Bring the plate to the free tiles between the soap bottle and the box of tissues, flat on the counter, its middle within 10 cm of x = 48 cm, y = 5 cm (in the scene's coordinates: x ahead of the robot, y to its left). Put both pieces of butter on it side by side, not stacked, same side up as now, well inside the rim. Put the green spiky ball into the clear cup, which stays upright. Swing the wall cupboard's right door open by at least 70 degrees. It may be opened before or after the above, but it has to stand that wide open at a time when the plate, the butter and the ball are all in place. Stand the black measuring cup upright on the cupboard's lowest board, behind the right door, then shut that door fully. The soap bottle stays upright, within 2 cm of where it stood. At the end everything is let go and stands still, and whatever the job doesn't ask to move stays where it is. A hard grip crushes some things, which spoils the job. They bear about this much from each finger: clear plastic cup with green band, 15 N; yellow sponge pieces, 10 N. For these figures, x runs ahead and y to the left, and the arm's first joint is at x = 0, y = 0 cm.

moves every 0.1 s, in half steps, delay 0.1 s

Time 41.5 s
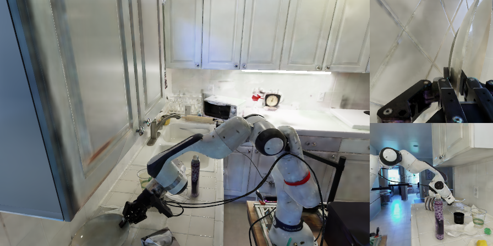C522 R434682428433556452454417467009e574587451

R538466527500506500491
R560450538497510499491
R579438542497512499491
R598434545497512497491
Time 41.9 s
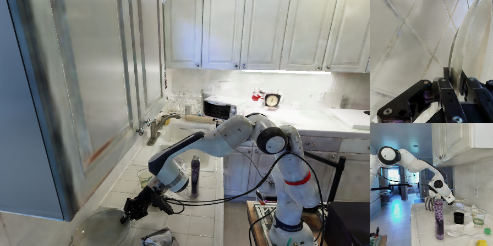C522 R435679432431557456453418468009e576586452

R607432546497512497491
R606440540497512497492
R612446537499512498491
R615452536499512498491
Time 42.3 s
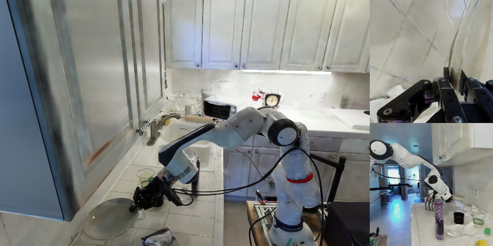C522 R444671439428557461450418473009e587579454

R618454537499512498491
R596464522497508499491
R600466520497510499491
R604468521498510501491
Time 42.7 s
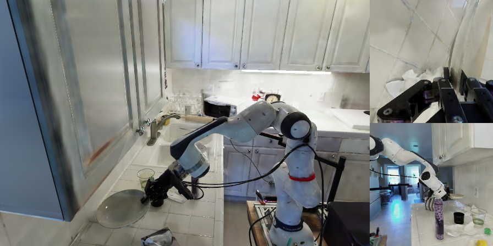C522 R455666445426558467447419476009e599575457

R612468524498514501491
R593472515496510502491
R599474514497508503491
R605476516499508503491
